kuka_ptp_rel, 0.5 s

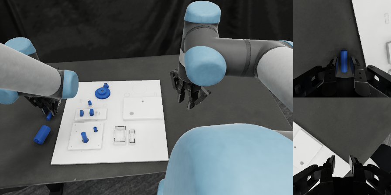R joints -193 -110 133 -113 -90 43, 340 -191 178, 0 0 -100, -83 -56 0, 30. L joints -192 -72 124 -142 -90 8, 492 278 29, 1 -1 -100, -35 -94 1, 26. Camera -130 2 726, 67 -10 -74, -15 -99 0

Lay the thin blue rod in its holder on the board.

R: GRIP(30.4)
L: PTP_REL {A1 0.05, A2 0.02, A3 -0.12, A4 0.10, A5 0.00, A6 0.06}
L: GRIP(26.6)
